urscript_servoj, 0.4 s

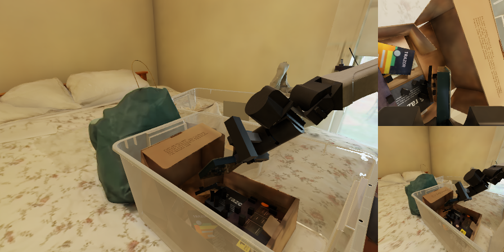R joints 54 117 98 -33 24 -31, 363 351 132, 66 21 -73, 75 -30 59, 15. Camera 107 766 449, 67 -61 -42, -67 -74 0
servoj([0.9464, 2.0502, 1.7060, -0.5719, 0.4183, -0.5363])
rq_move(202)

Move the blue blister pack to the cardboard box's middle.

servoj([1.1261, 2.1345, 1.7933, -0.7114, 0.6006, -0.4869])
rq_move(255)
